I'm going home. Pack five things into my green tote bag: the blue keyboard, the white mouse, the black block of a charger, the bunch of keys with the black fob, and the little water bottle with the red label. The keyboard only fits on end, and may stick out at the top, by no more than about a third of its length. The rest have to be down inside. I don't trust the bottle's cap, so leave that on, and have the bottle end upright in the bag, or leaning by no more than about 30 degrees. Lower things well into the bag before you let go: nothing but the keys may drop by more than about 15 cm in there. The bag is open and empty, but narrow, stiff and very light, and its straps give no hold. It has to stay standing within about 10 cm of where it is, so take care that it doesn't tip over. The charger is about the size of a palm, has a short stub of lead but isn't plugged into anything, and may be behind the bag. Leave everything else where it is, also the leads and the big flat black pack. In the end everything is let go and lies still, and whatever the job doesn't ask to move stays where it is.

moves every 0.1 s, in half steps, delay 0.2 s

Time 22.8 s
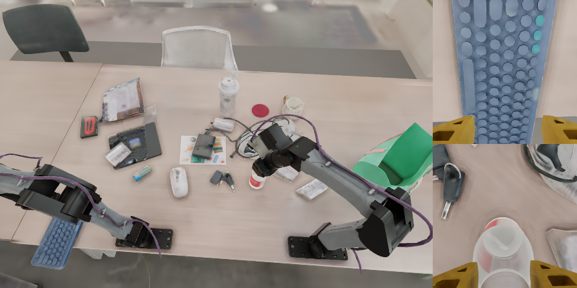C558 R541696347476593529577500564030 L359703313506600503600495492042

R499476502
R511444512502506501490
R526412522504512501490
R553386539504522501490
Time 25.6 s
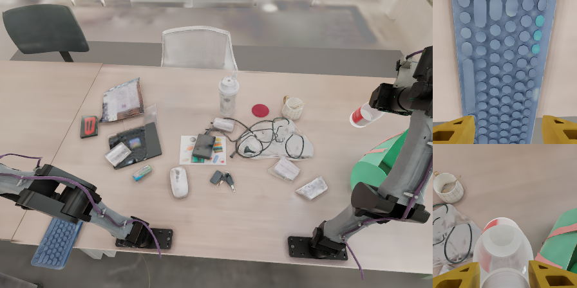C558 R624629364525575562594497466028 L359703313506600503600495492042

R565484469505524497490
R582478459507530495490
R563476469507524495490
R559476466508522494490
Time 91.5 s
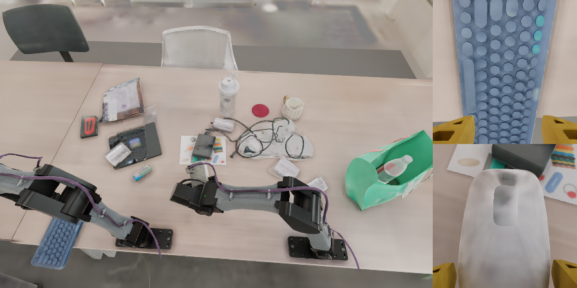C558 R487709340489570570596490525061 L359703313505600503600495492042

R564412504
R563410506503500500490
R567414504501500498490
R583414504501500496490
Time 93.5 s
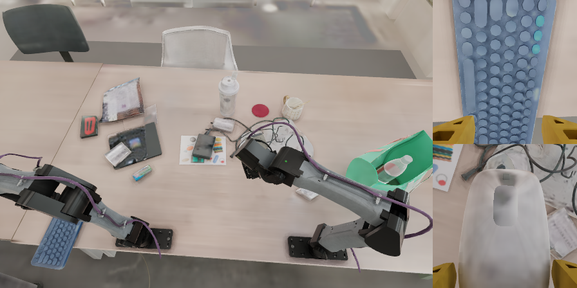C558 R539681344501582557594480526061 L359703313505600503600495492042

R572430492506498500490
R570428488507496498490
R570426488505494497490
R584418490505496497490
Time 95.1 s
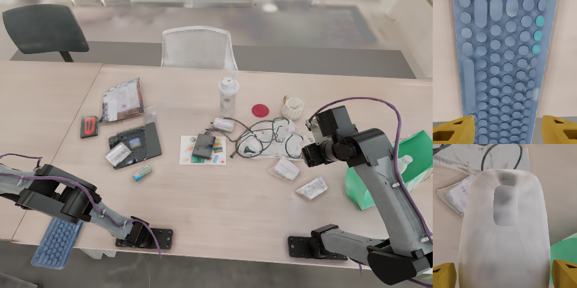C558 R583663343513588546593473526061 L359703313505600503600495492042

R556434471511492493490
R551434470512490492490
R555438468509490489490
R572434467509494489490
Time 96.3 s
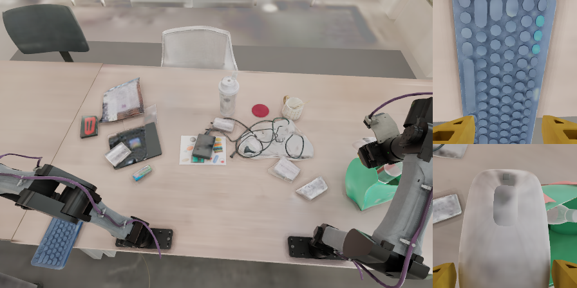C558 R618650335522588541591466523061 L359703313505600503600495492042

R542454481508488484490
R538460480508486484490
R543460476508488484490
R557458472508490481490
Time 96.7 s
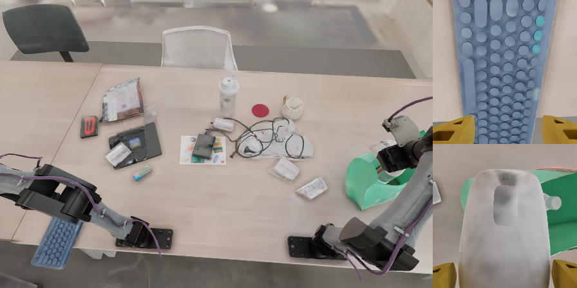C558 R630649331526588540590463523061 L359703313505600503600495492042

R541458482507490482490
R530462489507488482490
R523464491508488481490
R523464488510490482490
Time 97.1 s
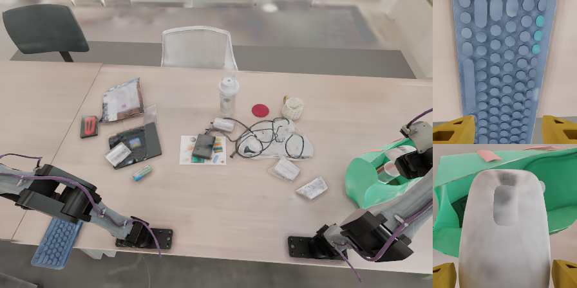C558 R640648326529588539589461523061 L359703313505600503600495492042

R523464491510492482490
R521464500510492482490
R517462504510492482490
R516460506511492481490
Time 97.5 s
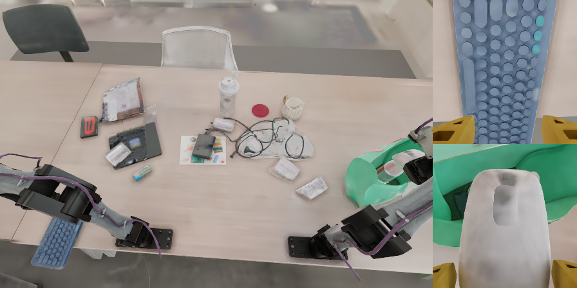C558 R645649323529588538588460524061 L359703313505600503600495492042

R517458504511494481490
R517456504512496479490
R517456504512496479490
R512456507513496482490
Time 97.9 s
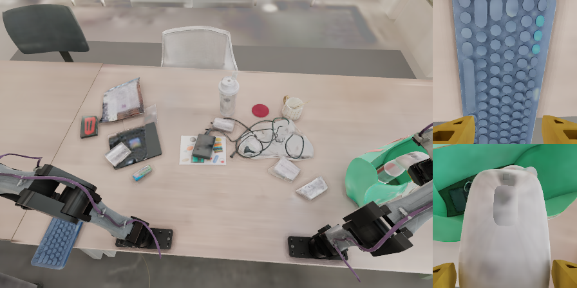C558 R647650322530588538588459525061 L359703313505600503600495492042

R508458509513496482490
R504458511511496483490
R501456511511496483490
R499456510511496483490
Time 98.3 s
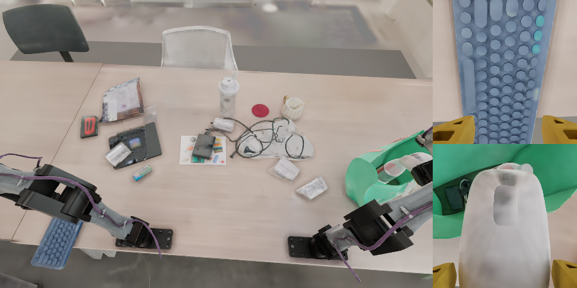C558 R649649321530587538587458526061 L359703313505600503600495492042

R499456510511496483490
R499462507510498485490
R498474506508498491490
R495482503505498494490
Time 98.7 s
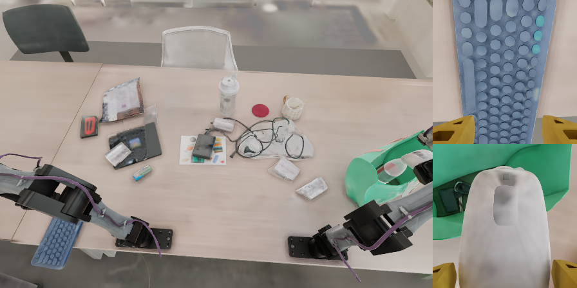C558 R649646322533585541585454525061 L359703313505600503600495492042

R493486499504500495490
R493490499
R496496499
hold
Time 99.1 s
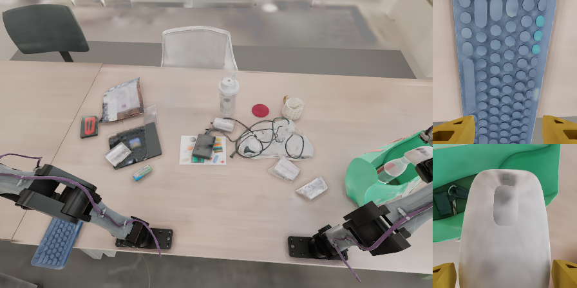C558 R649644322536583543584451524061 L359703313505600503600495492042

hold
R502504501
R503504500
R503504500
R503504500
R502504501
R500504500
R501504498
R501504498
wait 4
R501526508492500509490
R503548515485498518490
R503568521479498525490
R503580521474500528490
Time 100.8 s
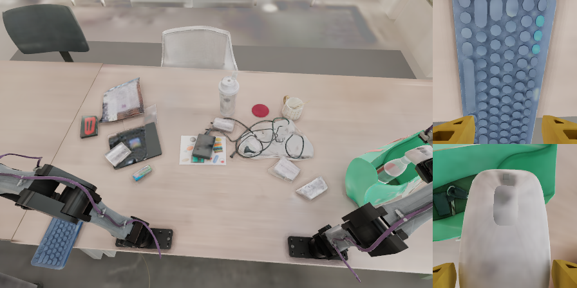C558 R649646324533584543584453526061 L359703313505600503600495492042

R499580517471502528490
R494574516471504525490
R491576514470504527490
R488580511468504528490
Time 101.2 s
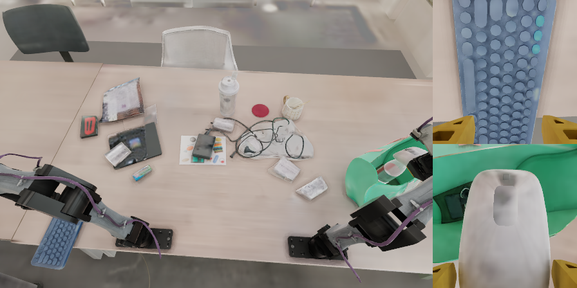C558 R650655329524590536588464531061 L359703313505600503600495492042

R488584508467504530490
R486586507464504530490
R486584501466504529490
R483576496467504527490
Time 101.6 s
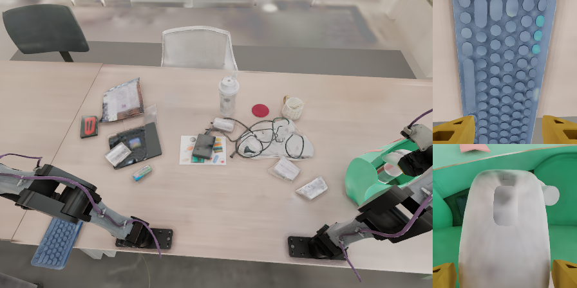C558 R651665335514595526591477534061 L359703313505600503600495492042

R483566489471504522490
R483554486473502519490
R482548485476502516490
R483542483477500515490
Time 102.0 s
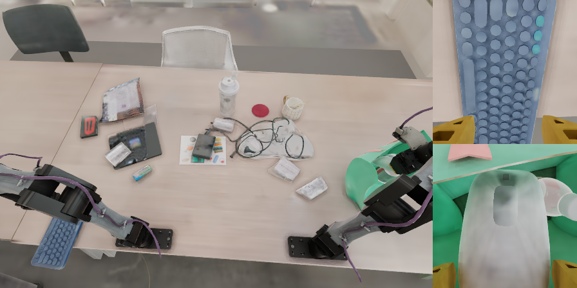C558 R651674337506598518593488535061 L359703313505600503600495492042

R483540483478500513490
R486536486478500513490
R486536486478500513490
R486536486480498512490
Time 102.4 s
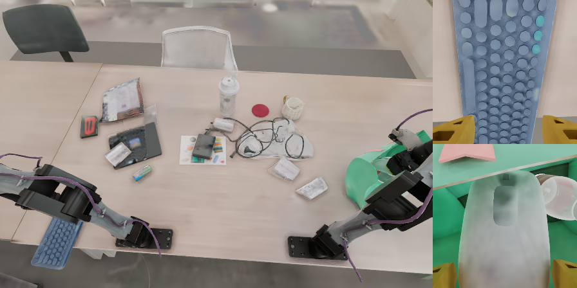C558 R651678337502599514593493535061 L359703313505600503600495492042

R486532483481498510490
R484524482482498509490
R486520483485500508490
R487518484485500508490
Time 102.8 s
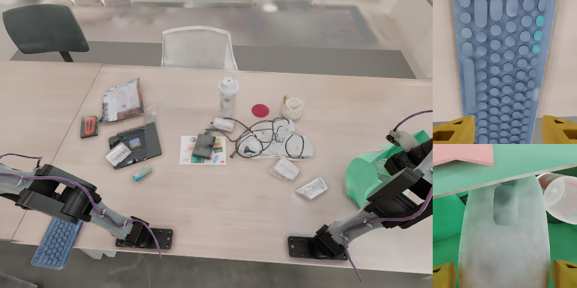C558 R651680338500599511594496535061 L359703313505600503600495492042

R487518484485500508490
R487518484485498508490
R486516486486498507490
R484510484489498507490
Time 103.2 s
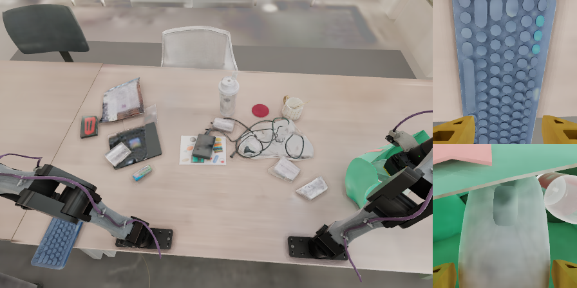C558 R651681338500600509594497535061 L359703313505600503600495492042

R486504486492500506490
R489500488495500506490
R494500492
R495500496
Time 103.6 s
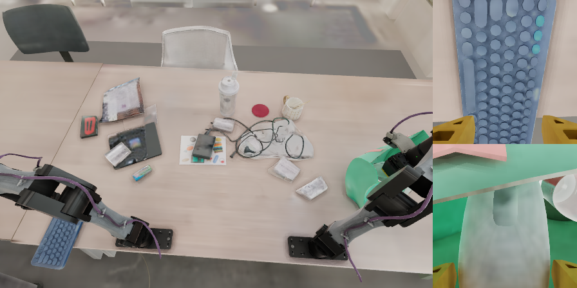C558 R650683336498600505593500536061 L359703313505600503600495492042

hold
hold
hold
R502498501501500498517
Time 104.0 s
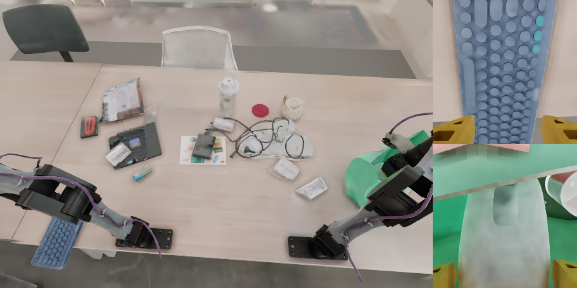C558 R649683336496600504593502536061 L359703313505600503600495492042

R502498501501500498517
R502498501501500498513
hold
R502496501
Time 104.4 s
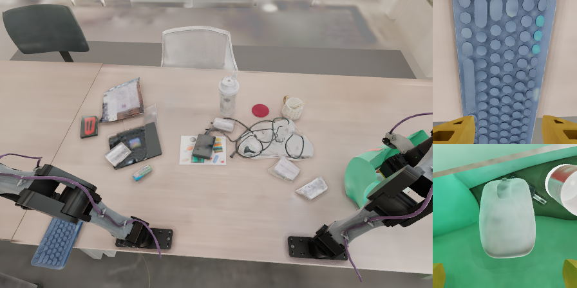C558 R649683336496600504593502536076 L359703313505600503600495492042

R502496501
R519474505508500491500
R536452510516500484500
R552428515522498477500
R559420513525496474500
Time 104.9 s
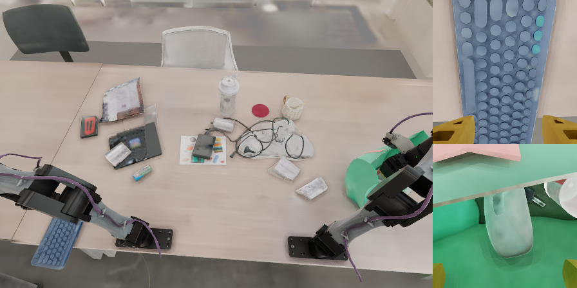C558 R650681337499600506593499536076 L359703313505600503600495492042

R555422512525496474500
R551426514523494475500
R540424521523494475500
R535422527526494475500
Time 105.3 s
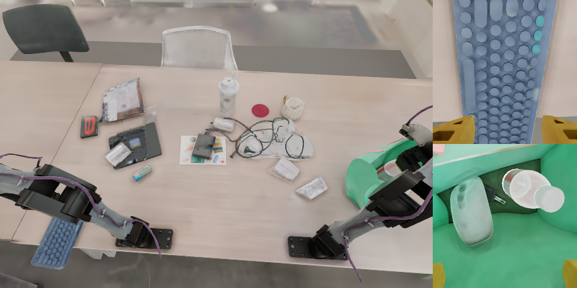C558 R660666338517597520592477533076 L359703313505600503600495492042

R503430537526496478500
R481436544527498481500
R452450548526502485500
R431450552527506486500
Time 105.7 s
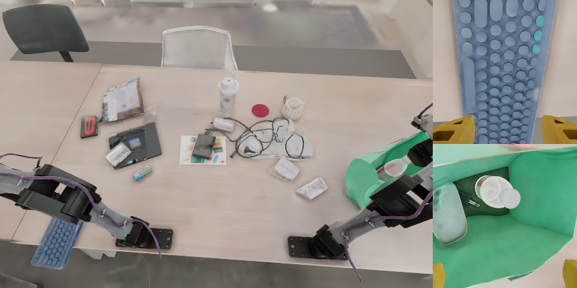C558 R661659341523594525590469532076 L359703313505600503600495492042

R430454543526510488500
R438462540523514488500
R441476539522516490500
R440484541521516491500
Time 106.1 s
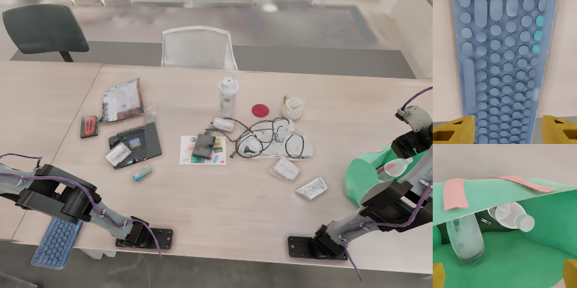C558 R645656348523592532589467530076 L359703313505600503600495492042

R463480532521516491500
R465476533522516490500
R458480535522518490500
R438488540522516492500
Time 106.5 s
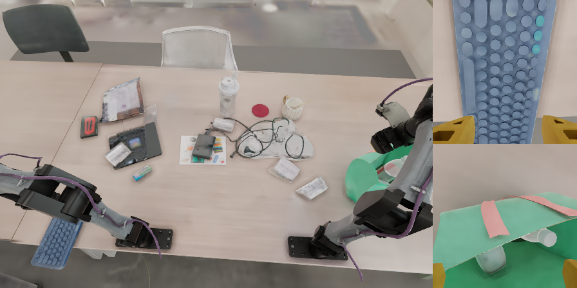C558 R635658351524592532591467527076 L359703313505600503600495492042

R456482534522514492500
R463482529524516494500
R456484531525518492500
R436490535525516495500
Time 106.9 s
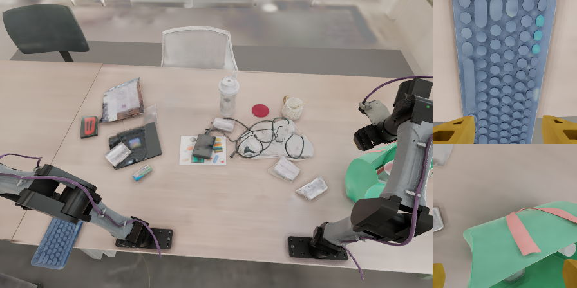C558 R625659354524591533591467524076 L359703313505600503600495492042

R454484530525514495500
R462484530527518496500
R456488534527518496500
R438494540527516496500
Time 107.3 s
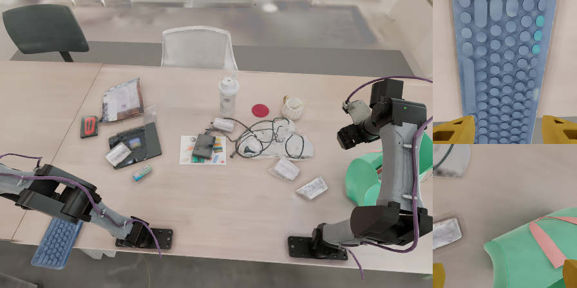C558 R613662357524591534592467521076 L359703313505600503600495492042

R455488535527514496500
R457488532528518498506
R452490533530518499506
R435494534531516500500
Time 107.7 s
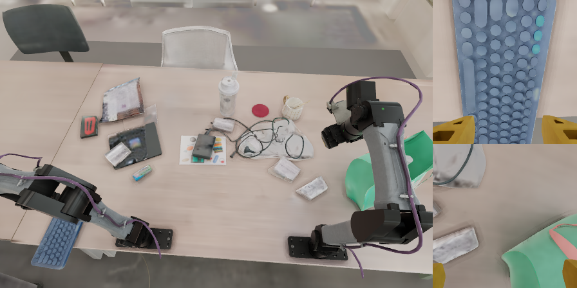C558 R604665359525590535593467518079 L359703313505600503600495492042

R453488531528514500500
R457490532530518502500
R449492536530518502500
R431502539529516503500
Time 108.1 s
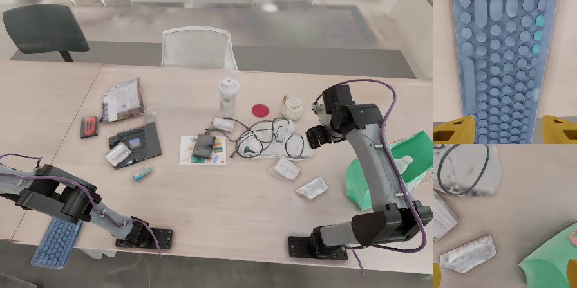C558 R592668361526589538593467514081 L359703313505600503600495492042

R449498536526514503500
R452506538526516503500
R447514539526518503500
R427520541526514503500
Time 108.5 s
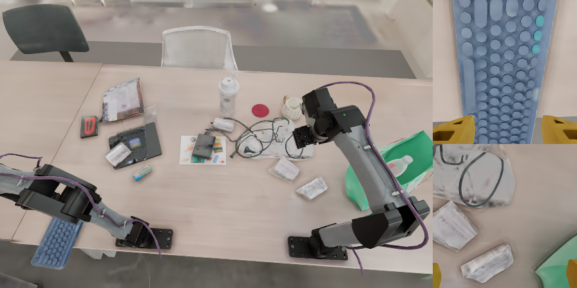C558 R582670362526587543594468510081 L359703313505600503600495492042

R444512539523514504500
R447510539525516505505
R441512539526516506505
R424520538526514506500
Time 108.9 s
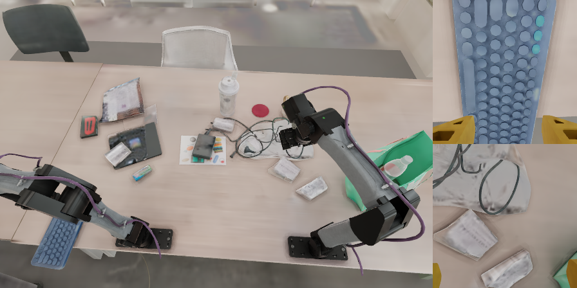C558 R573674364526586545595468507084 L359703313505600503600495492042

R442516535522512505500
R444518536525514505500
R439516535526516506500
R422522534526514506500
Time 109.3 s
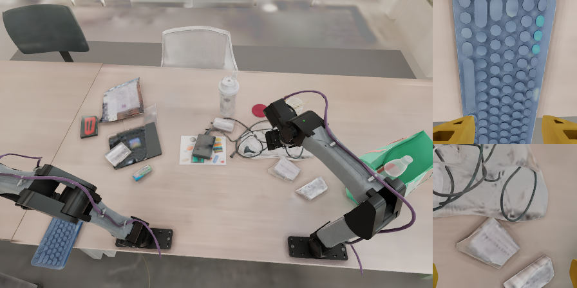C558 R563678366525584548595470503086 L359703313505600503600495492042

R439516532523512506500
R441514534525514508500
R438510534529514509500
R421518533529512509500
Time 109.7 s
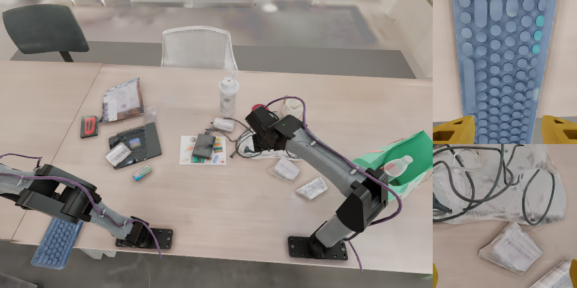C558 R553684367526583550596470499086 L359703313505600503600495492042

R435512531526510509500
R435510534526512509506
R431506536529514512506
R415512536532512511500
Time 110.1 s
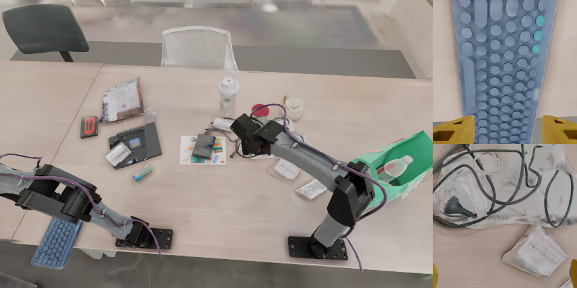C558 R542690367526580553596471496090 L359703313505600503600495492042

R429504532529510512500
R429502532528510513500
R426500535530512514500
R411508535532512514500
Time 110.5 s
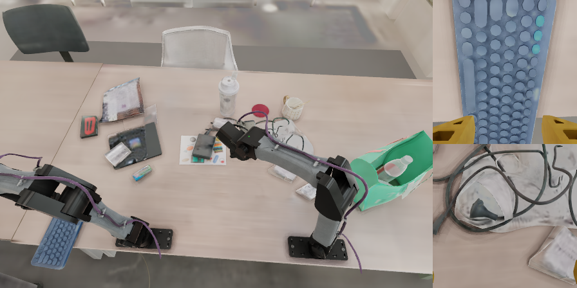C558 R533696367527578556596473493091 L359703313505600503600495492042

R429506529529510512500
R431510526528510513500
R429508529530510514500
R413512532532510514500
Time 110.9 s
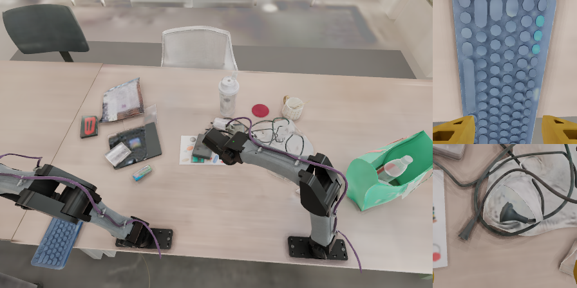C558 R523701368526576560596475489091 L359703313505600503600495492042

R427508528528508513500
R428512523528508513500
R428512523530510514500
R413518526531510516500
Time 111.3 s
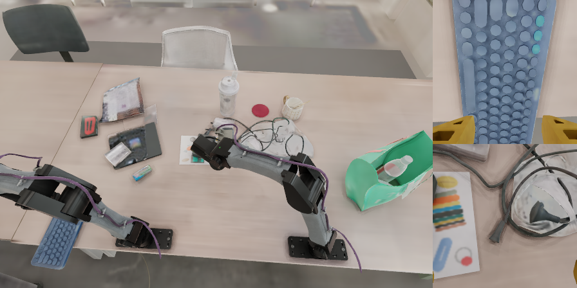C558 R513706369525573564597479487091 L359703313505600503600495492042

R430514522528508513500
R432516519527508512500
R430514522528508513500
R419516526531508516500
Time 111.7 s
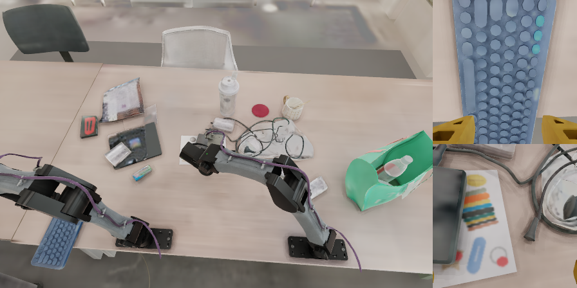C558 R503712369524569568597483484091 L359703313505600503600495492042

R433516517527506512500
R444516513525506511500
R452508514525506511500
R452504517525506511500
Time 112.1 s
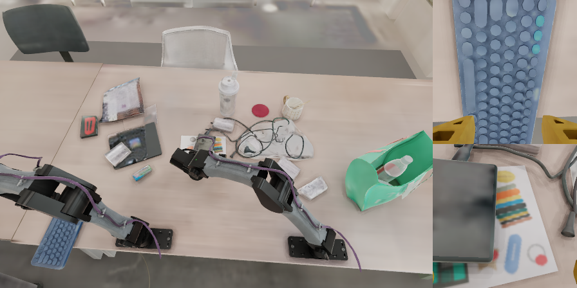C558 R493718370522565573598488481091 L359703313505600503600495492042

R456504515524506509500
R461504512521506510500
R470502511519506508500
R473500511518504507500
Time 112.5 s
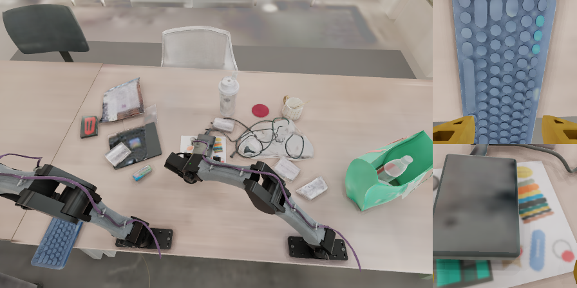C558 R488720371521563575598491480091 L359703313505600503600495492042

R474500512519504505500
R474500509519504505500
R474502509519504505500
R477498509516504506500
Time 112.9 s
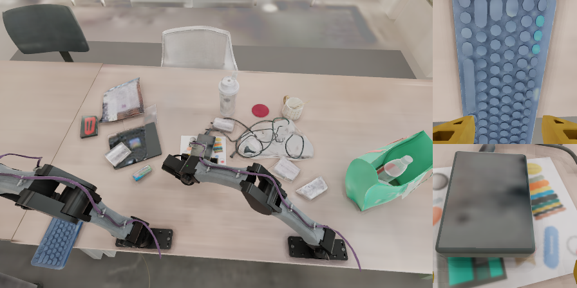C558 R486722371521561576598493479091 L359703313505600503600495492042

R481494510516504506500
R485490511515502504500
R488490511515502504500
R489492509513502503500
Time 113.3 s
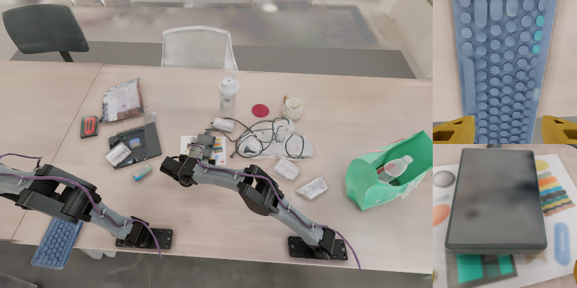C558 R484723371520560577598494479091 L359703313505600503600495492042

R489492509513502503500
R491494508512502502500
R492496506509502502500
R493498505506502502500
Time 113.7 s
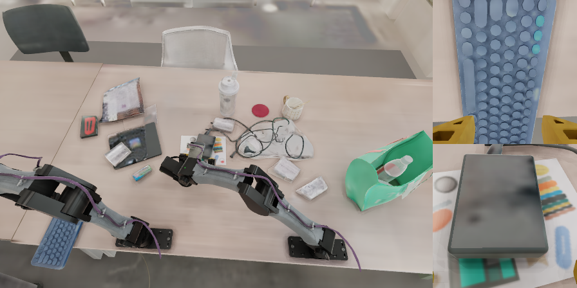C558 R484722371520558579597496478091 L359703313505600503600495492042

R497498503
hold
hold
hold
